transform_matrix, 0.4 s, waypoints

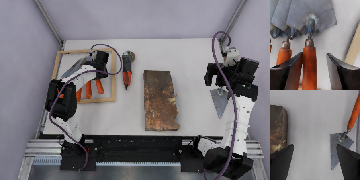R 302 -364 263, 80 9 -59, 11 -99 0, 88. L 424 248 73, 54 32 -78, 34 -93 -15, 50. Camera -142 -19 964, 46 4 -88, 2 -100 -3
right matrix: 0.590 0.112 0.800 0.302 0.065 -0.994 0.092 -0.364 0.805 -0.002 -0.593 0.263; gripper: 0.088
left matrix: 0.770 0.338 0.541 0.424 0.181 -0.929 0.324 0.248 0.612 -0.151 -0.776 0.073; gripper: 0.050

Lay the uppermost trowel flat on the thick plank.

left matrix: 0.798 0.331 0.504 0.413 0.187 -0.930 0.316 0.254 0.573 -0.158 -0.804 0.057; gripper: 0.049
